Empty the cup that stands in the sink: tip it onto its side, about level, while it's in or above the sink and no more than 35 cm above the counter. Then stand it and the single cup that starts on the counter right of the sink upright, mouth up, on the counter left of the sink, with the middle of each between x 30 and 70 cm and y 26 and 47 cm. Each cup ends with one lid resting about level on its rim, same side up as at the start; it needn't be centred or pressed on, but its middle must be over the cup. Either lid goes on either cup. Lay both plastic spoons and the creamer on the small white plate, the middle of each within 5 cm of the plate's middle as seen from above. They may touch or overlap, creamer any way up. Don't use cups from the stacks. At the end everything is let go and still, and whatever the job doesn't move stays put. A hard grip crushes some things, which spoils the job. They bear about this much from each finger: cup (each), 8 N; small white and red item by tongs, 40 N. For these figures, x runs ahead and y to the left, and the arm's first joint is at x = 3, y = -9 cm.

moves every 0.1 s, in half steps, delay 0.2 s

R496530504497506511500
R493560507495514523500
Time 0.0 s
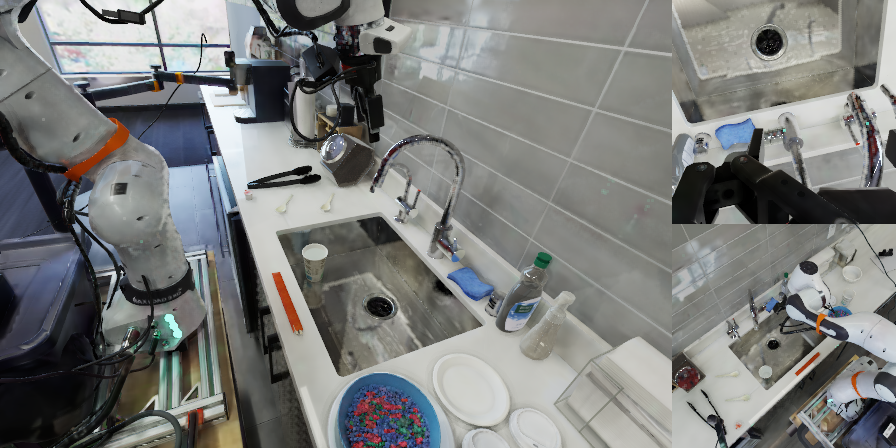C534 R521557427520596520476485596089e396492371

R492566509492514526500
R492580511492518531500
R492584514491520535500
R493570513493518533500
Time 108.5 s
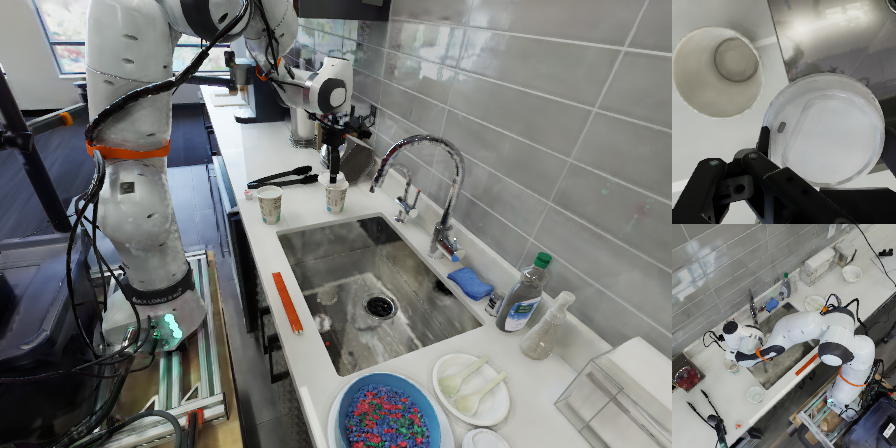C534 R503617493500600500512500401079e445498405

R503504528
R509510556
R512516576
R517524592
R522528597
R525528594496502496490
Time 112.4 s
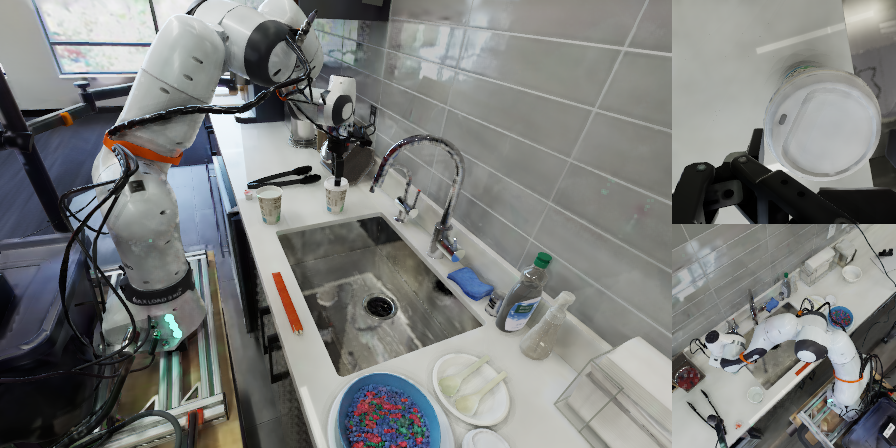C534 R507632516500600499511500401089e459514420

R456410502501488493500
R425432499500480489500
R412466493498478487500
R402498486498476484500
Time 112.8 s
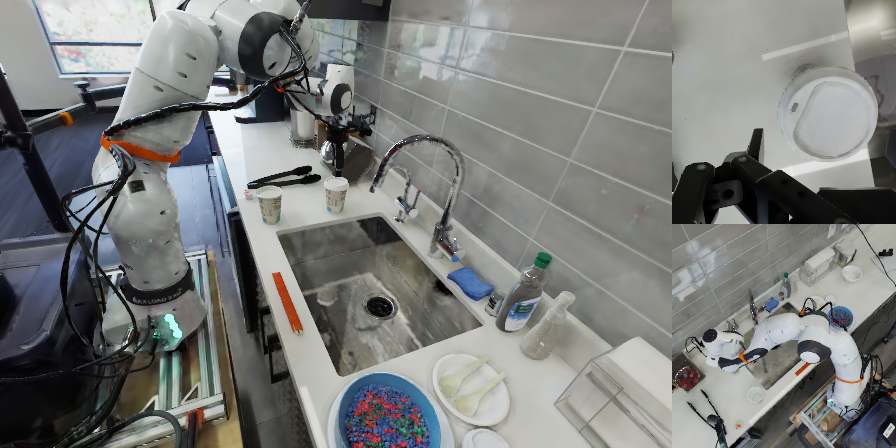C534 R505621520504600503514502401089e455510419

R402514486500476483500
R408520486501478482500
R407520487504478482500
R407516487504478482500
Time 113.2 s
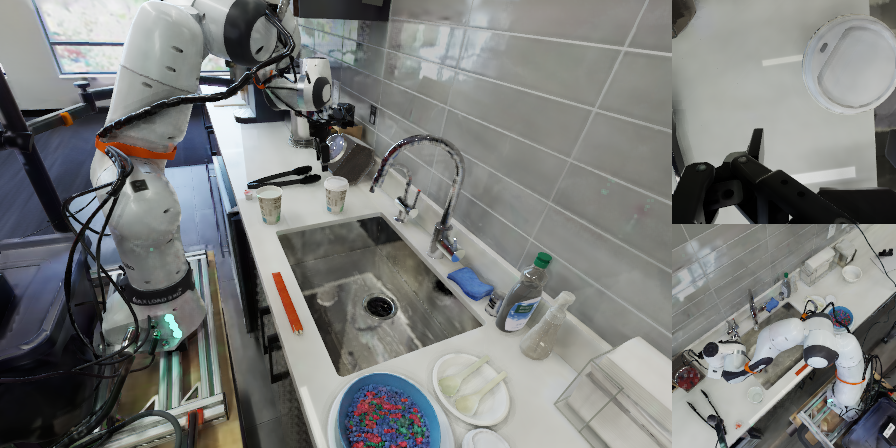C534 R491622522511599503527500404089e449506418

R411514486505478483500
R409512484505478483470
R409512484505478483470
R412512484505480483474
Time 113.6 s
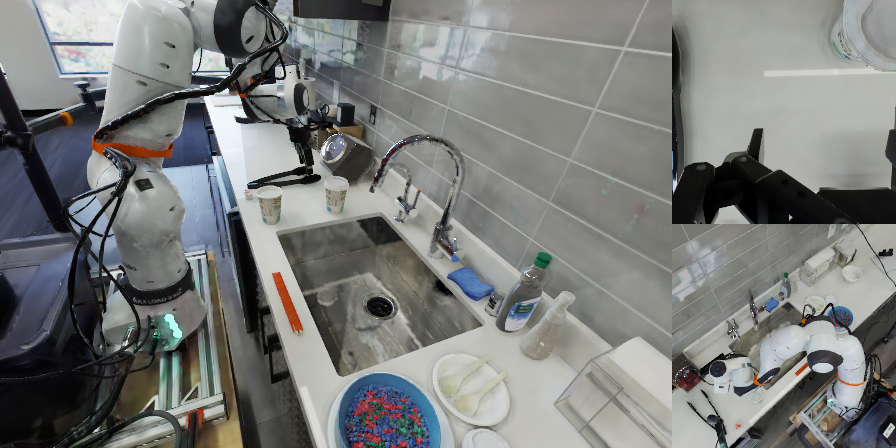C534 R478626523519598508538500408085e444504418

R412512484507482484484
R411512486508482483494
R418512484507482484500
R416512483508482486500
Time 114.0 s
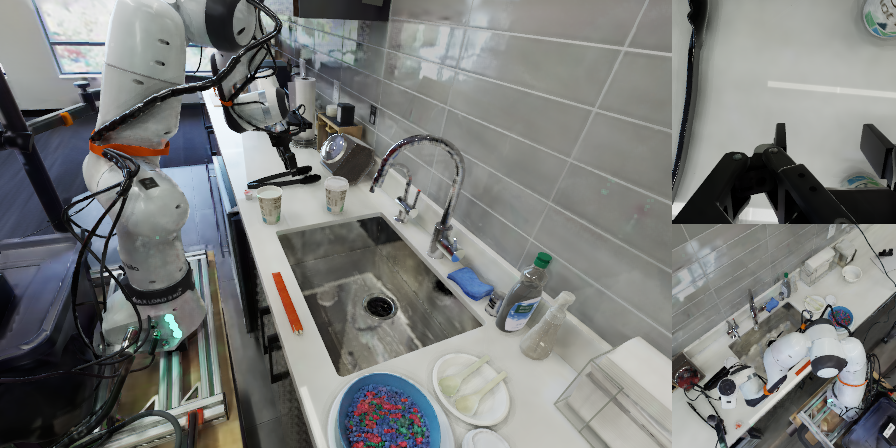C534 R464629524525596514548500412059e439502418

R416512485508482486500
R422510485508482486500
R419510485510482487500
R416510485510482487500
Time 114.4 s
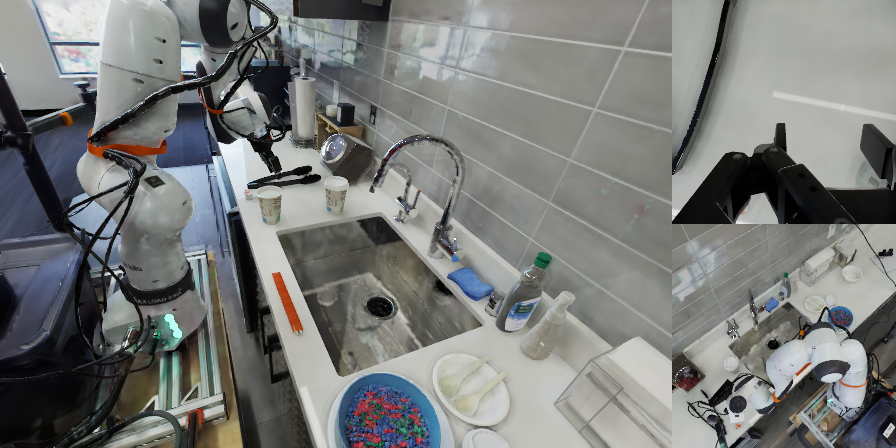C534 R450633524530593521557500418059e435502419

R422510485510484487500
R419510485510484487500
R421510487511484489500
R425510488510486490500
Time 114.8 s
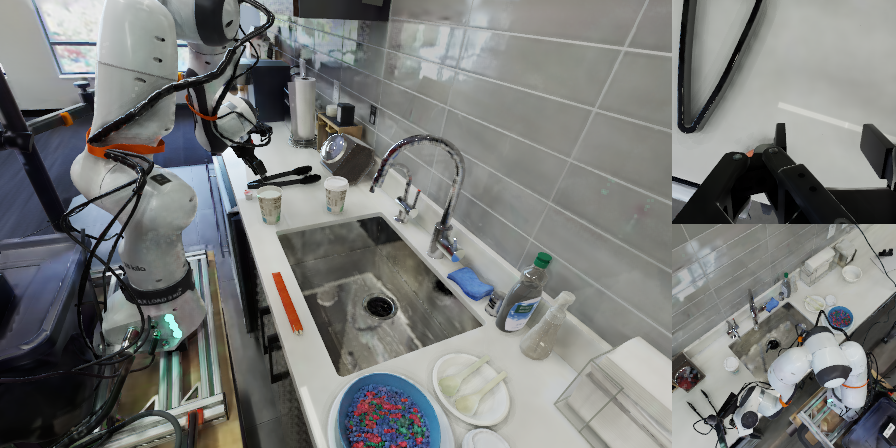C534 R437636524533590528565500424059e431502421

R449508489507490493500
R459508491506492494500
R469508492506494494500
R472508492504494493500
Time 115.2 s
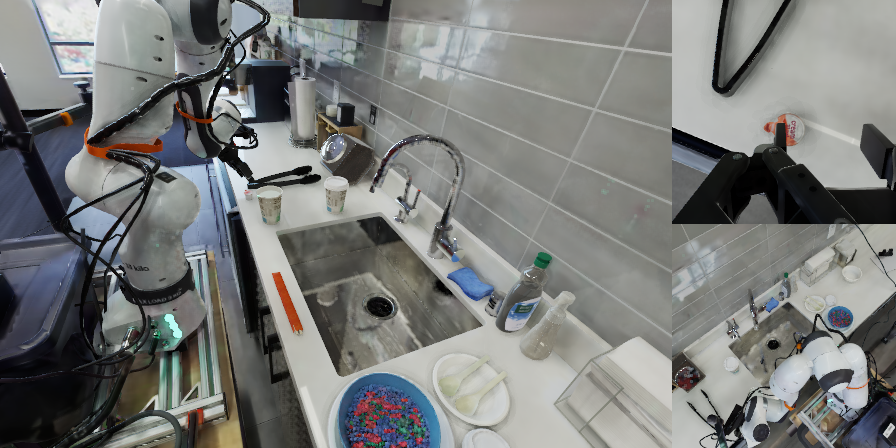C534 R426637524534587535571500430059e427502422

R473510490503496494500
R477510492501498496500
R484510493501498496500
R490510493501498493500
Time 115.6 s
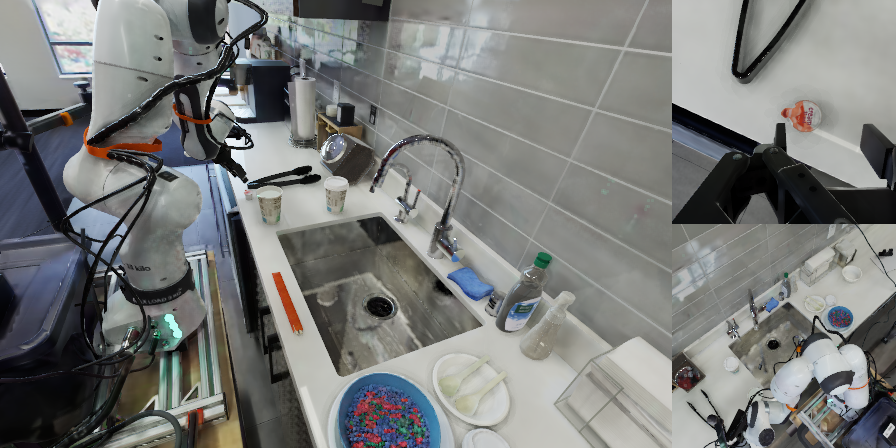C534 R420638524534586539574501432059e426502423

R490510493501498493500
R489510492501500493500
R490510493
R496508493
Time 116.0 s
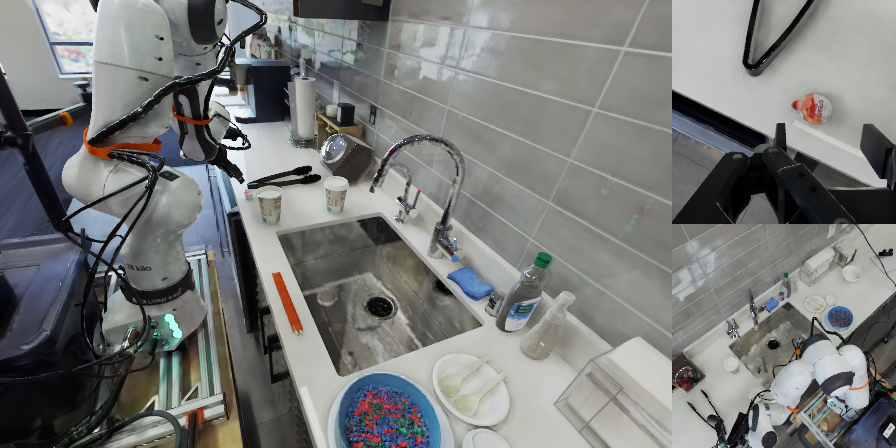C534 R417638524534585540575501434059e425502423

R501506493
R506504494
R508504494
R508504494
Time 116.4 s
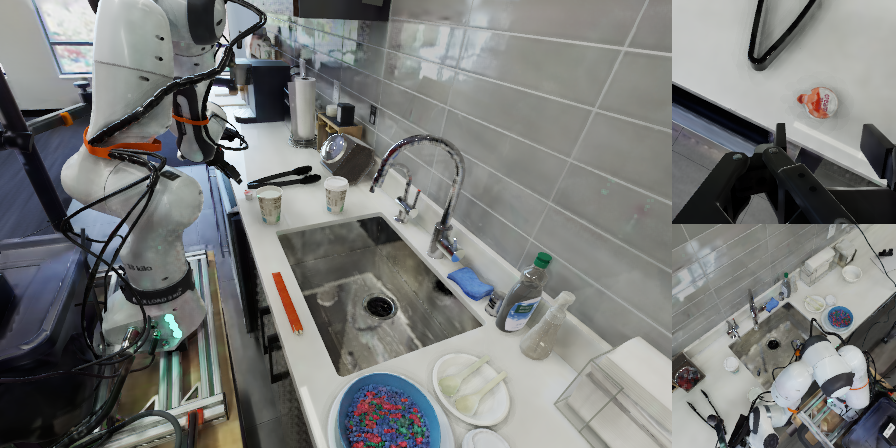C534 R416639524534585541575501434059e424502424

R507504496
R504504496
R501504496
hold
hold
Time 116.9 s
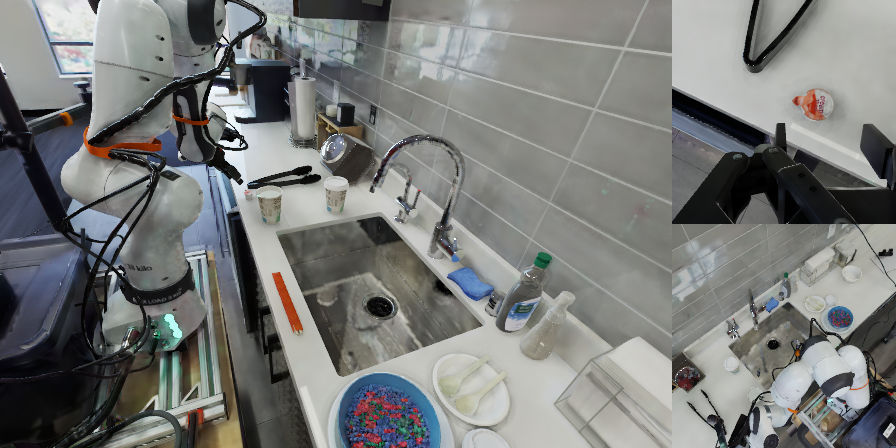C534 R417639523536584540575500433059e424502424

hold
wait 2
R506504503497486503500
R510510504494472506500
R516516507492460509500
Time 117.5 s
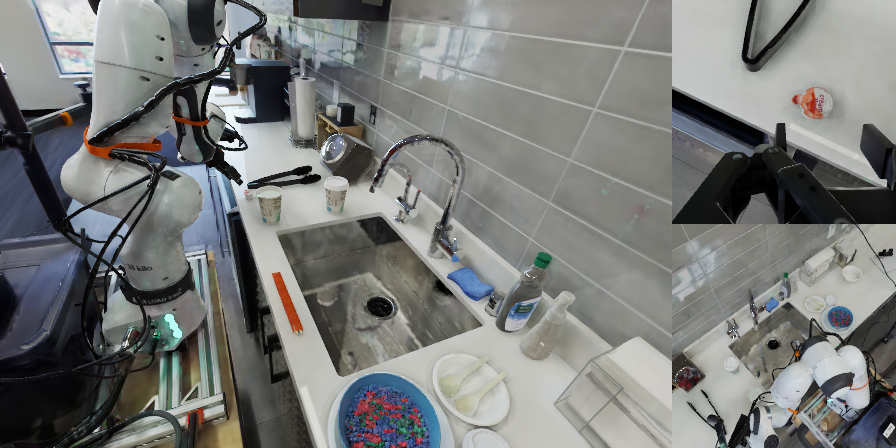C534 R417639523536584540575499434059e425502424

R520522505487456510500
R521524507486454511500
R517522508486452511500
R514520514487450510500
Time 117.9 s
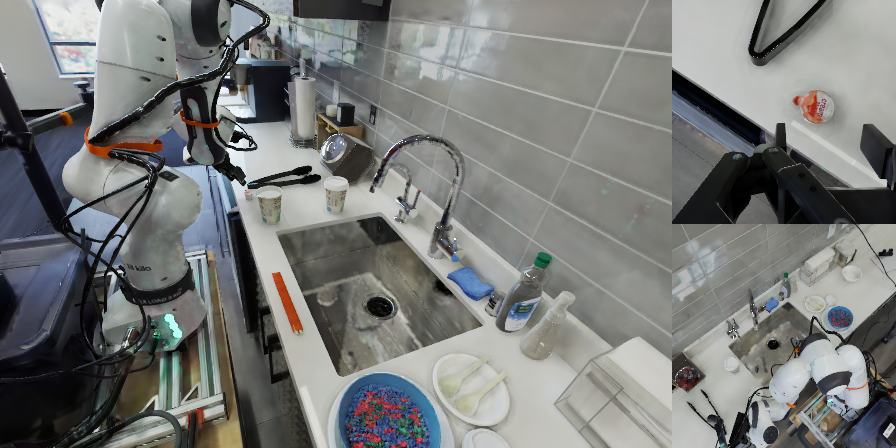C534 R420642523527587542586498449059e428503424

R513518518487450510500
R512518520487450510500
R510518521487452510500
R505530530492466509500
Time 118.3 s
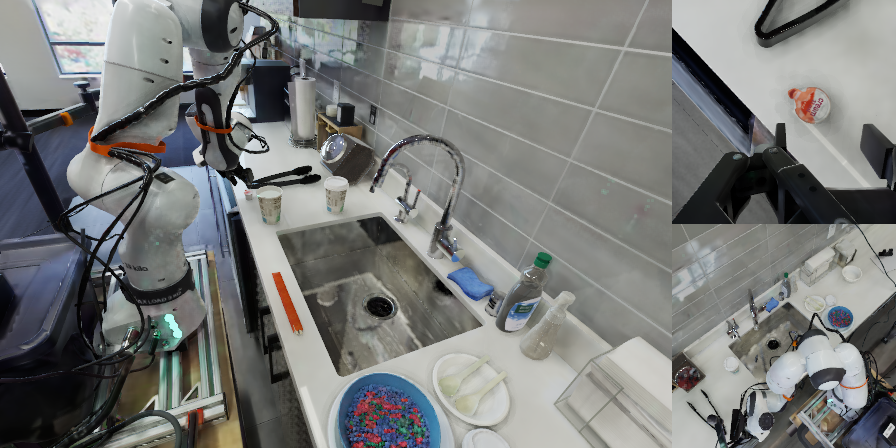C534 R423645523516590540595497470059e433505426

R499538535497478509500
R492538537500488508500
R491536535502492510500
R493532535501492507500
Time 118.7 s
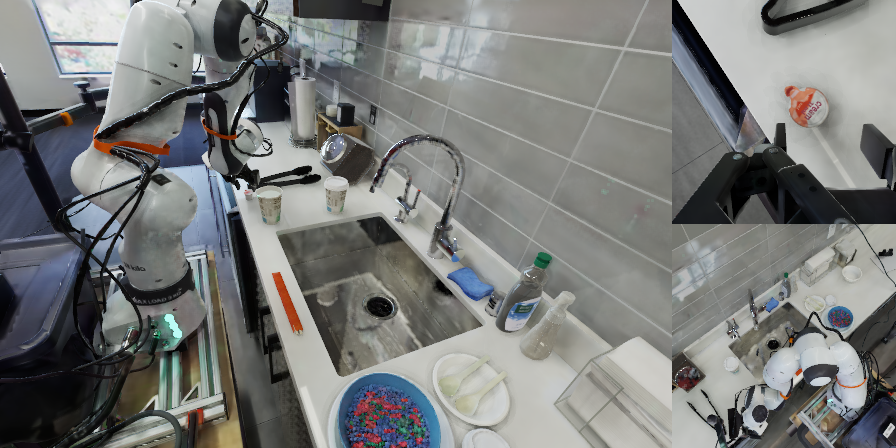C534 R425650524510592537598497482059e438509429

R496526533503494506500
R498520531504494504500
R498514528504494504500
R497512525504496504500
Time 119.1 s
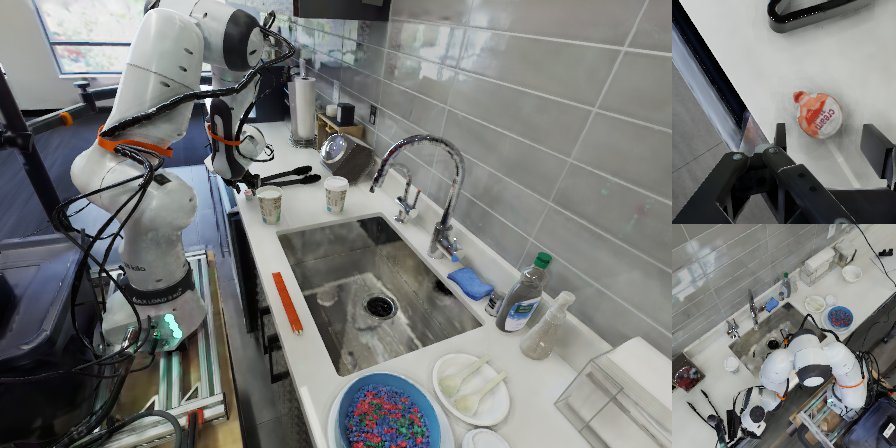C534 R424655526508593536599498484059e440513433

R497512525506498506500
R497512525506498506500
R496508524506498506500
R495504523504498507500
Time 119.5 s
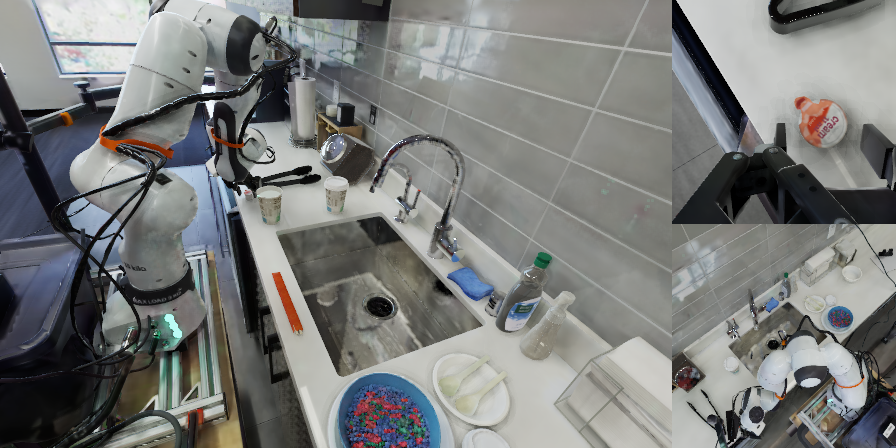C534 R425657527509593537599497484059e440515434

R495500520504498507500
R496496518503498506500
R495496517503498506500
R496494516503498506500
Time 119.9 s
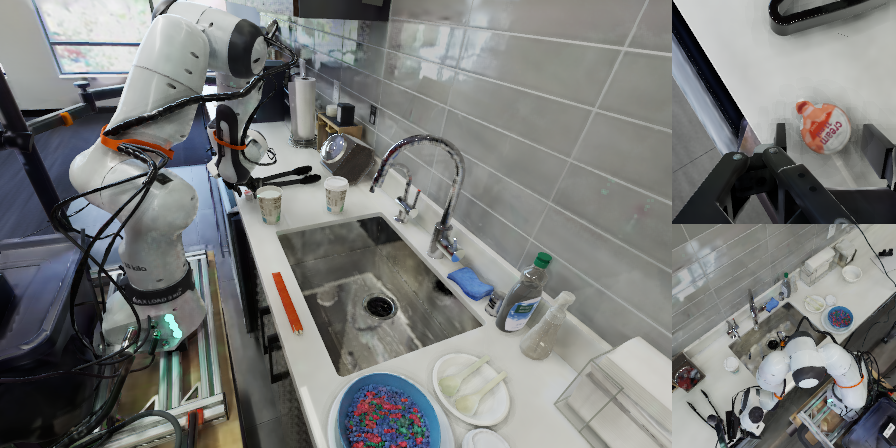C534 R425658528508593537599497484059e441516436

R496496513
R499498510
R499500504
hold
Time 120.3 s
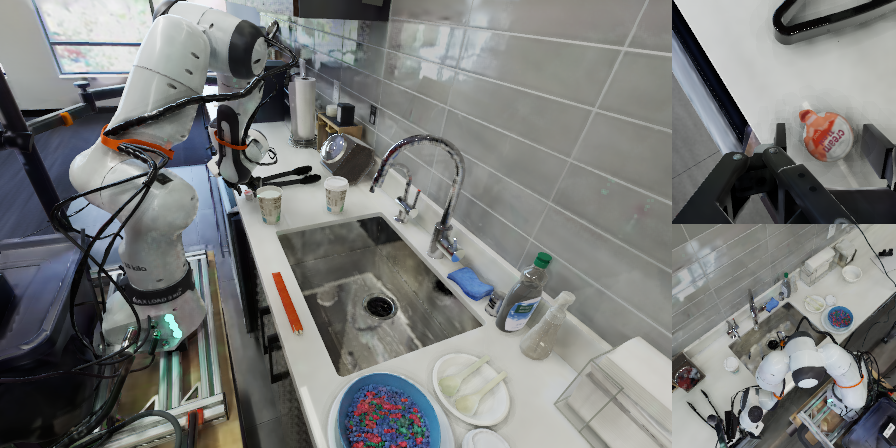C534 R424657530506592538599500485059e441517436

hold
hold
hold
hold
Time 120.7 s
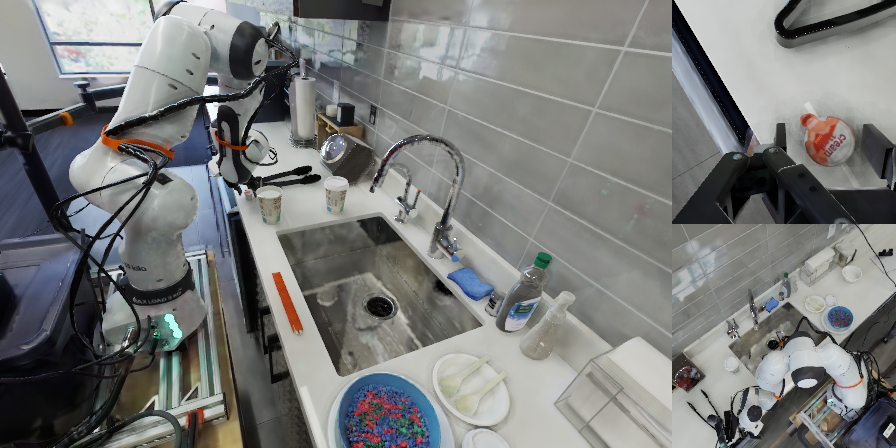C534 R424658530506592538599500485059e441517436

R500500497500500500475
R500500497500500500475
R500500497500500500479
R500500497500500500489
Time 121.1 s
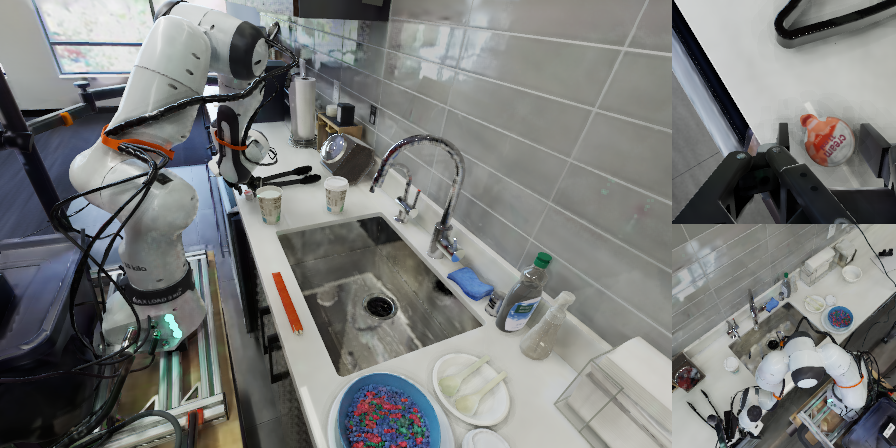C534 R424658531505592538599500485045e441517436

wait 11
R513484501
R524466507
R535434509
R543404514
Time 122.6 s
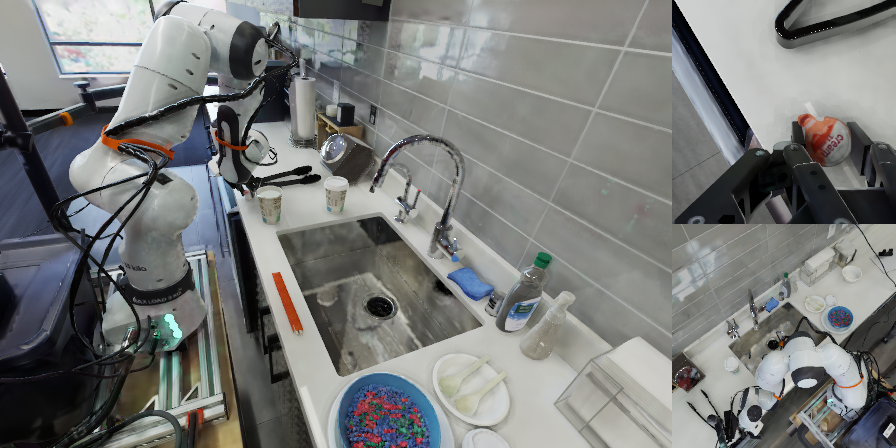C534 R425657531505592538599500485037e442516435

R544380512
R547372507
R548372499499500493500
R547376495496500493500
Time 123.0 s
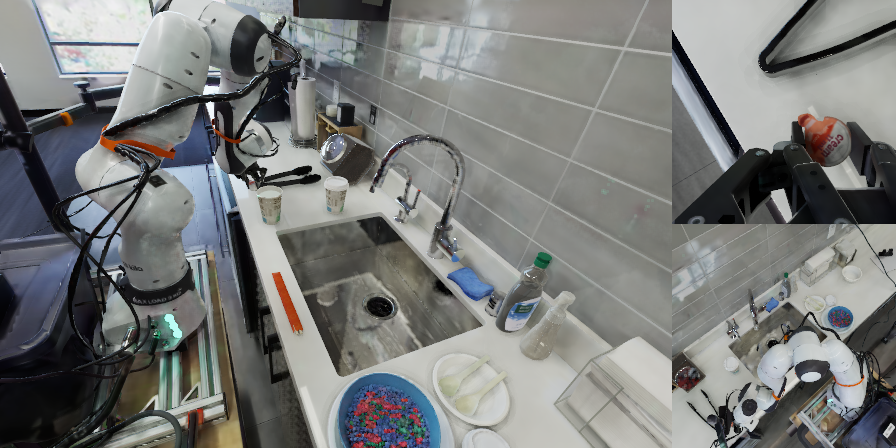C534 R430644535503592540599503485037e444512429

R532414490496500493500
R520448486494500494500
R507478482494500494500
R503492483494500497500
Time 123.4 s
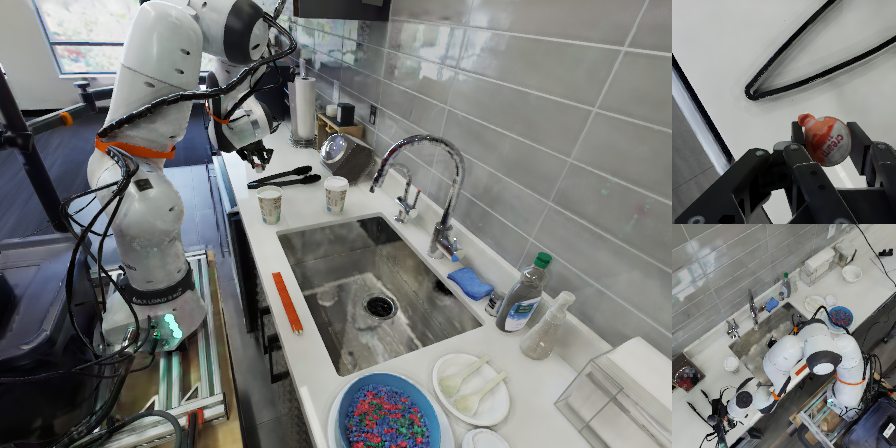C534 R435630537505591541599502485037e444506421

R504494487494500497500
R506490491
R506488494
R504490496
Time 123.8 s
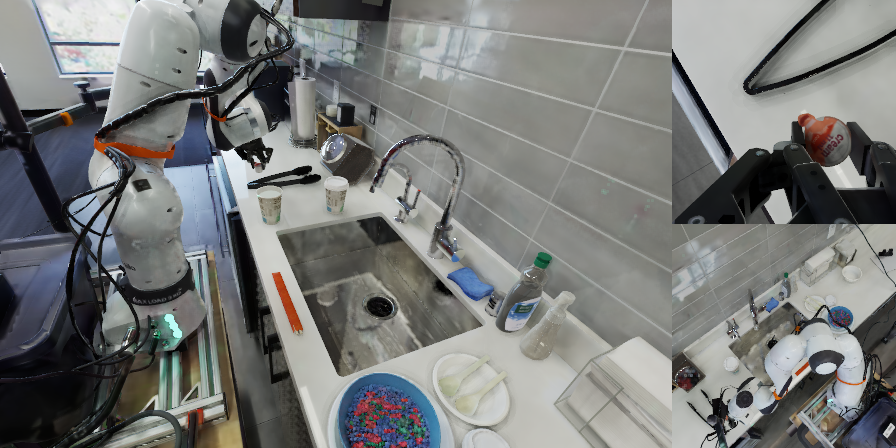C534 R435630535505592539599501485037e444505419

R503494497
hold
hold
hold
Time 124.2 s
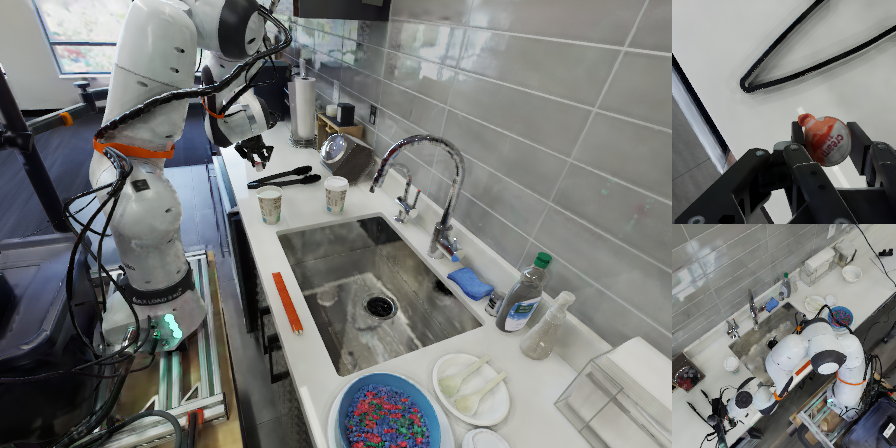C534 R436629535506592539599500485037e443504418

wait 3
R522496483500510500500
R545494463500522500500
R563488447500532500500
R574484435501538499500
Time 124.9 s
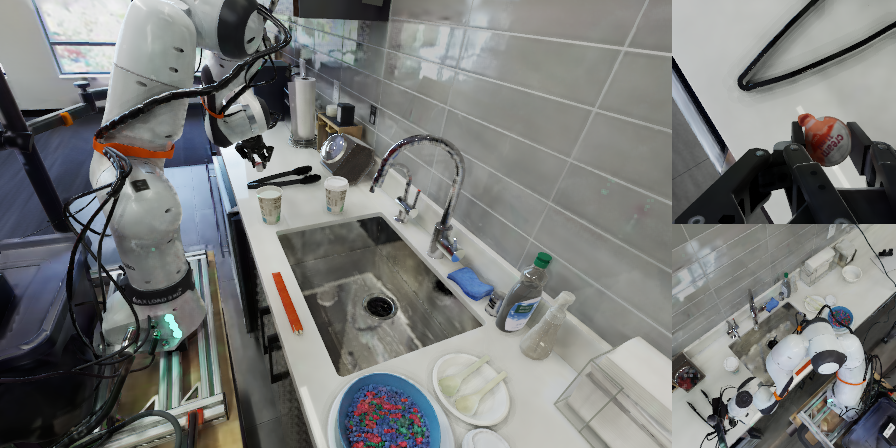C534 R438629533507592538598500482037e443503417

R576480431503540500500
R571478433503540500500
R568476433506540500500
R568476433506540500500
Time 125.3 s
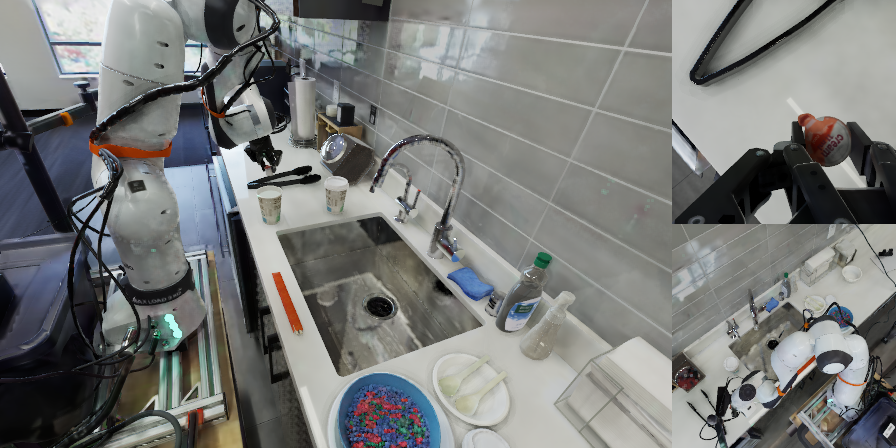C534 R450628524514593534594499465037e440500412

R567478434506540500500
R567478434506540500500
R567478434507540501500
R564480437507540501500
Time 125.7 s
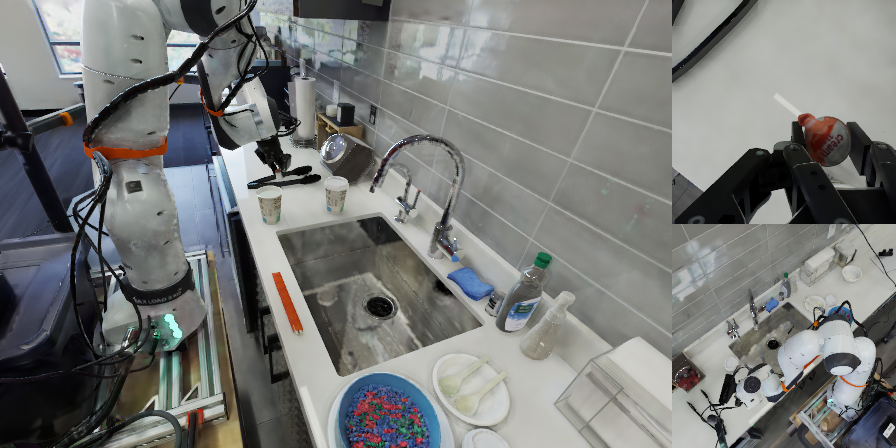C534 R461626514521593530585498448036e436496406

R564480434506540500500
R564480434507540499500
R563482436507540499500
R564482434506540500500
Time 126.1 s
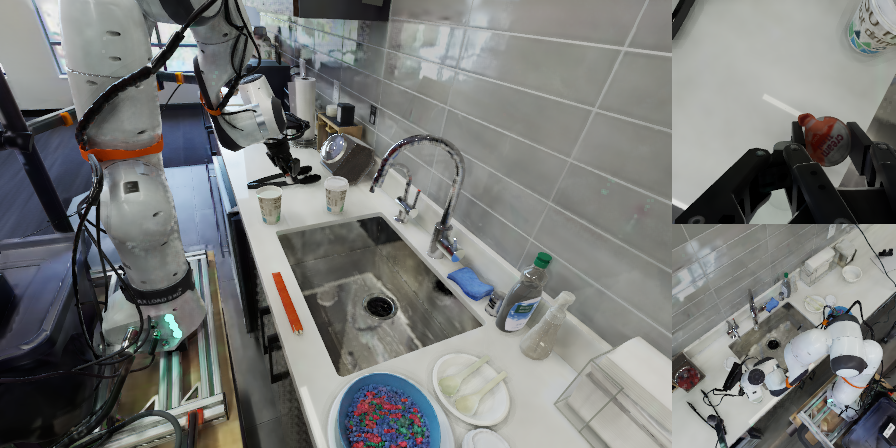C534 R471624504526593526574498432036e432494402

R564484434506540500500
R564484434504540499500
R566486433504540499500
R566486430504540499500
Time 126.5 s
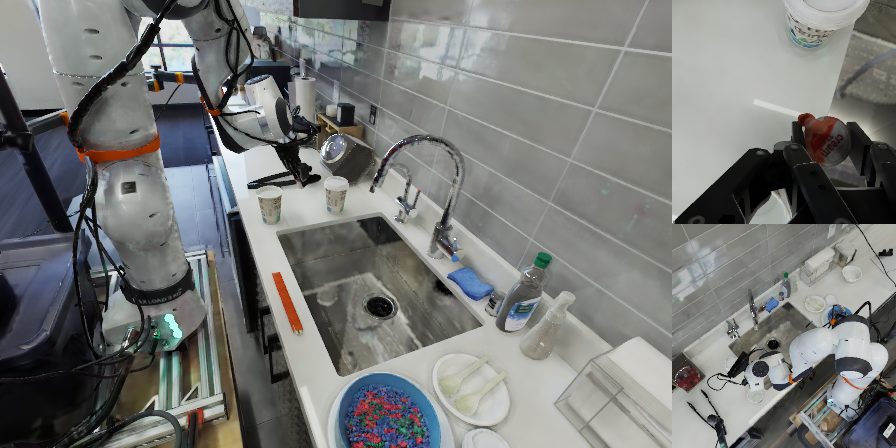C534 R482623494531593522560499420036e429492398

R564486431504540499500
R564488431501540499500
R563488430501540499500
R563490433501538499500
